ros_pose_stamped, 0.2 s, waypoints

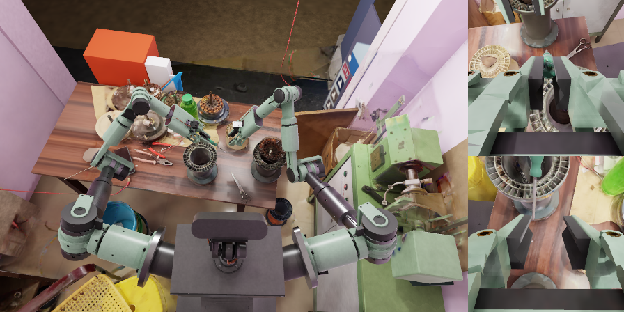R 495 -5 257, -3 50 -86, 100 7 1, 30. L 480 106 279, -9 -67 -74, -98 20 -6, 8. Camera -153 3 1345, 46 -1 -89, 1 -100 2
right_pose: {position: {x: 0.4950, y: -0.0053, z: 0.2570}, orientation: {x: -0.657, y: -0.707, z: -0.181, w: 0.190}}
right_gripper: {position: 0.0301}
left_pose: {position: {x: 0.4804, y: 0.1064, z: 0.2793}, orientation: {x: 0.581, y: -0.728, z: 0.252, w: 0.262}}
left_gripper: {position: 0.0083}

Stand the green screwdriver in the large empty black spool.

right_pose: {position: {x: 0.4954, y: -0.0059, z: 0.2555}, orientation: {x: -0.656, y: -0.708, z: -0.182, w: 0.188}}
right_gripper: {position: 0.0308}
left_pose: {position: {x: 0.4755, y: 0.1208, z: 0.3072}, orientation: {x: 0.539, y: -0.798, z: 0.181, w: 0.202}}
left_gripper: {position: 0.0000}
